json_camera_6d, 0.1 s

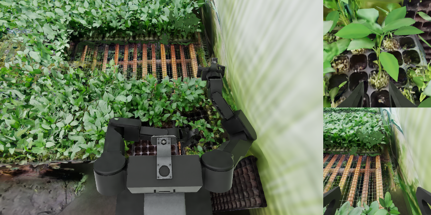R 267 -234 1108, -1 -70 71, 100 -2 -1, 99. L 207 193 1165, 82 24 52, 7 85 -51, 32. Camera 1218, -1 -53 -85
{"right": {"position": [0.267, -0.234, 1.108], "rotation": [-0.022, -0.711, -0.702, 1.000, -0.020, -0.012], "gripper": 0.099}, "left": {"position": [0.207, 0.193, 1.165], "rotation": [0.571, -0.459, -0.681, 0.073, 0.854, -0.514], "gripper": 0.032}}

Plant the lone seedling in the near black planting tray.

{"right": {"position": [0.267, -0.245, 1.105], "rotation": [-0.013, -0.700, -0.714, 1.000, -0.015, -0.004], "gripper": 0.099}, "left": {"position": [0.215, 0.195, 1.168], "rotation": [0.571, -0.460, -0.680, 0.071, 0.853, -0.517], "gripper": 0.031}}
